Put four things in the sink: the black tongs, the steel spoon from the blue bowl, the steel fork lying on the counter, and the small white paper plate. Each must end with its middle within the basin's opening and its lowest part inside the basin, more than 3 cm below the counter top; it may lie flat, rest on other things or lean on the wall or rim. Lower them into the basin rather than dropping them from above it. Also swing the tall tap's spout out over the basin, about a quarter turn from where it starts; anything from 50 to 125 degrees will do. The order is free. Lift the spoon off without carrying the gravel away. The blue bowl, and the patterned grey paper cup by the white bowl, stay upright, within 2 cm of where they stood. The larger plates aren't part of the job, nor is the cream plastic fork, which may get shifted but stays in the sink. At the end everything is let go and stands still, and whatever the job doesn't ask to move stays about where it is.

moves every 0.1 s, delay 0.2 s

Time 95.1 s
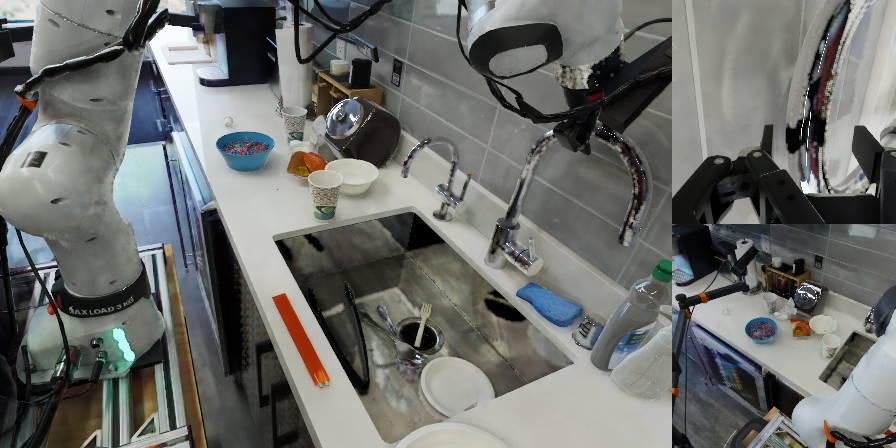C534 R615568420558574535435568465060e462504386

R506498500499500497460
R505498500499500497460
R505498500499500497460
R504499500499500497460
R502500500499500498462
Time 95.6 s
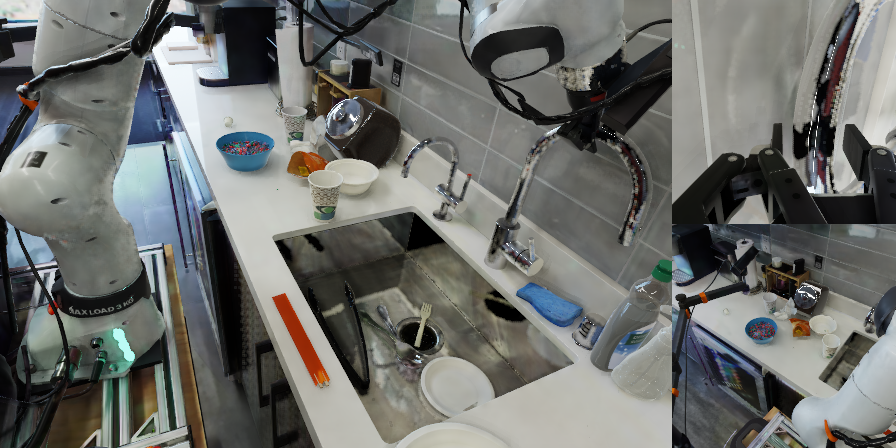C534 R616568420559573535437569465038e463505386

R501501500499500499472
R501501500500500499471
R501501500500500499471
hold
hold
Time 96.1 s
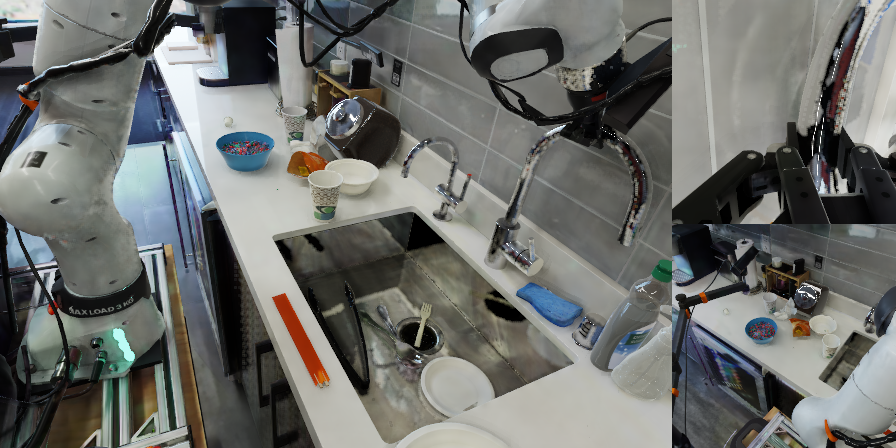C534 R617568420560572535438569464029e464505386

hold
hold
R496501497500505501490
R493501495500509501490
R487501492500516501490
R482501489500521501490
